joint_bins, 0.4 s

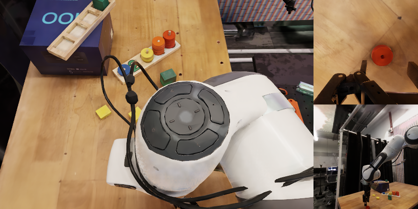R joints 21 17 6 -121 -1 139 -18, 517 264 42, 0 2 -100, -71 71 2, 60. Camera 530 328 552, 4 -45 -89, -100 -9 0

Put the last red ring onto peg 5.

128 128 128 128 127 128 129 186
